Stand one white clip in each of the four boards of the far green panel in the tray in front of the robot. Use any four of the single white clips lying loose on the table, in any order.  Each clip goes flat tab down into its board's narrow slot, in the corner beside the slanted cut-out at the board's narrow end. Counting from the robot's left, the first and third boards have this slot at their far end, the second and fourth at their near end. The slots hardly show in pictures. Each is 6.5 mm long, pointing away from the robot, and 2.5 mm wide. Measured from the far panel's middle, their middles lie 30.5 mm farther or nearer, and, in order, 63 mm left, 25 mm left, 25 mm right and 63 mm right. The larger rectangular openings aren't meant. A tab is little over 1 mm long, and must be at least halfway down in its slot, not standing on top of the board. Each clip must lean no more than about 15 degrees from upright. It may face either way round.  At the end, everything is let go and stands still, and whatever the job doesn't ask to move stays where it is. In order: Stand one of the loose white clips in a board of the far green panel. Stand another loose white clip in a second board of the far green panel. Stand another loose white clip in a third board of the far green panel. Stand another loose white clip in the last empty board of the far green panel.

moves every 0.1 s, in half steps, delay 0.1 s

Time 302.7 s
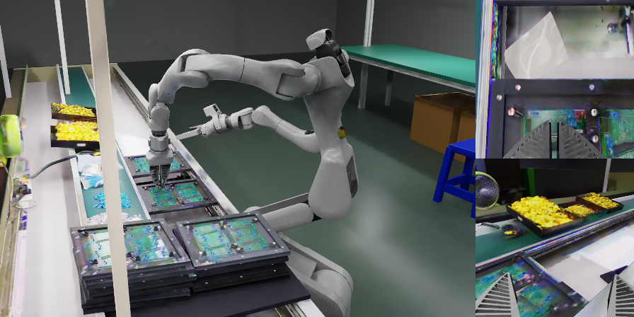C520 R440673812414533539541498591118e584660738 L425697714493597522595500532007e473558648 E500530

L486486475523500508494
L482492466528498511494
L489494477519498505494
L488492481517498504494
L491492482517500506494
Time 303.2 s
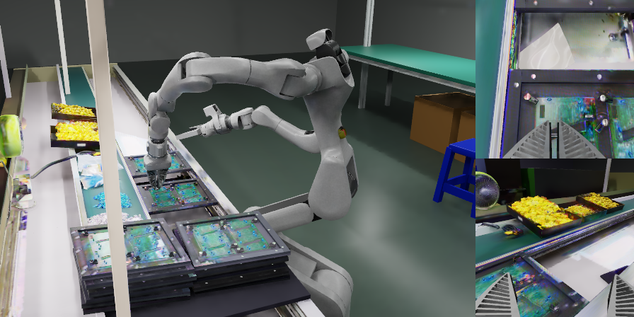C520 R440673811414533539541498591118e584660738 L422696708487592537595500532007e473558630 E500530

L493496477517498504494
L493494488514498503494
L494500491507498502494
L497504493
L498506494
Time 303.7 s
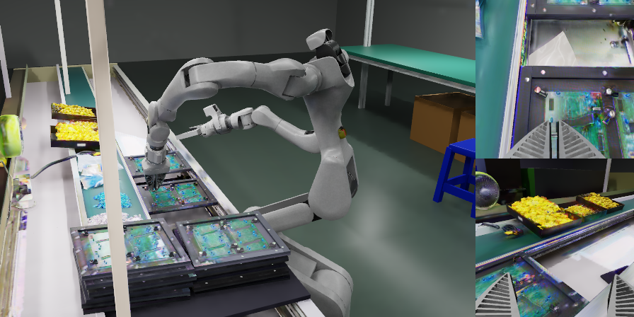C520 R440673811414533539541498591118e584660738 L421696704485588544595500533007e475560621 E500530

L499508496
L497508499
L500510500
L500510500
L501506502
